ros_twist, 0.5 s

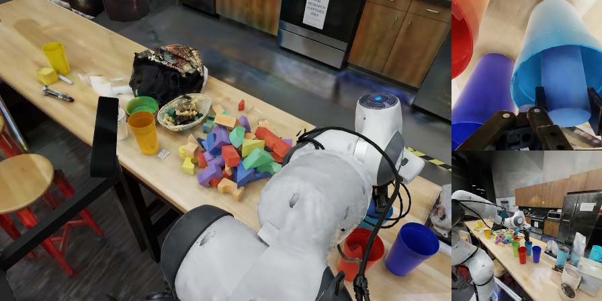R 402 -157 159, 8 -29 -95, 94 35 -3, 36. Camera -196 -18 871, 61 31 -73, 44 -90 -1

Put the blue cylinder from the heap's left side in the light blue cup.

twist: {linear: {x: 0.000, y: 0.001, z: -0.026}, angular: {x: 0.00, y: -0.01, z: 0.00}}
gripper: {position: 0.000}
